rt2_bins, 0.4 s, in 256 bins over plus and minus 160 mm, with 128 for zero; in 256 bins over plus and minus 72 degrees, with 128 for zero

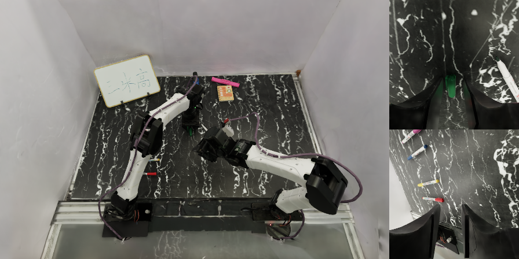R 221 10 129, 56 45 -70, -28 -69 -66, 30. L 394 48 15, 16 0 -99, 2 -100 0, 28. Camera -170 0 954, 51 3 -86, 0 -100 -3

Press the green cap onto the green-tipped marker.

0 128 128 128 128 128 128 166 128 128 129 128 128 128 255
